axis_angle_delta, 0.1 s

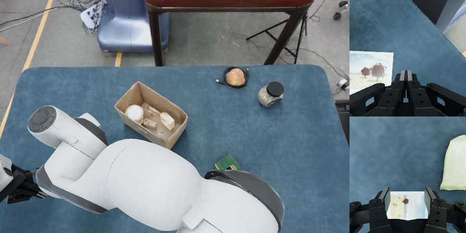R 432 280 83, 0 1 -100, -66 -75 0, 46. L 294 425 90, -29 -35 -89, -79 62 1, 1. Camera 247 -25 866, 39 1 -92, 1 -100 0

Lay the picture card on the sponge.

right position: 0.2 0.6 -0.1; rotation: -0.04 0.00 1.00 0.9; gripper: 4.7
left position: 0.0 0.4 -0.1; rotation: -0.07 0.09 0.99 1.0; gripper: 0.0
